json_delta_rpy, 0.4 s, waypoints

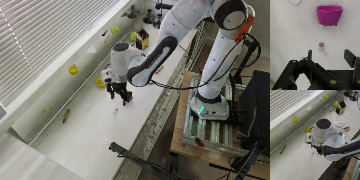R 449 188 77, 4 13 -99, -96 29 0, 74. Camera 196 800 1004, 16 -60 -78, -96 -27 1

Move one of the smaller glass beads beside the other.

{"arm": {"position": {"x": 25.9, "y": 51.9, "z": -14.3}, "rotation": {"roll": -7.9, "pitch": 2.4, "yaw": -2.4}}}
